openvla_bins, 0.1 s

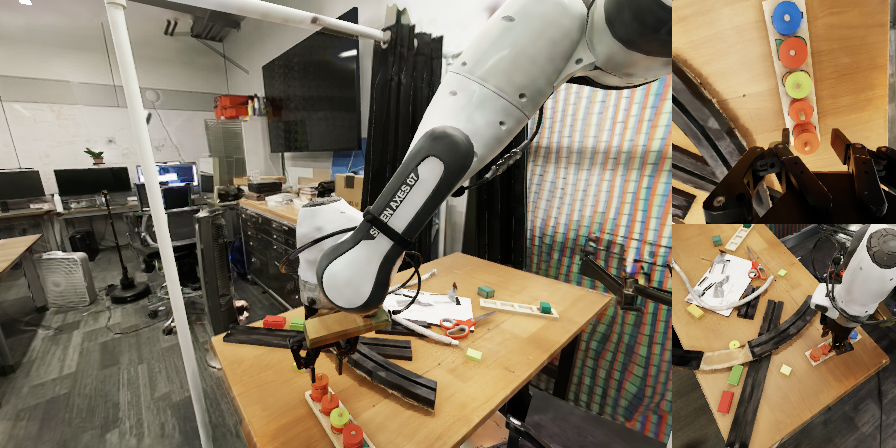R -20 292 574, 1 96 27, -93 11 -35, 47. Camera 518, -3 -97 -24

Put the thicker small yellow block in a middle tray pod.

118 124 146 129 159 136 141
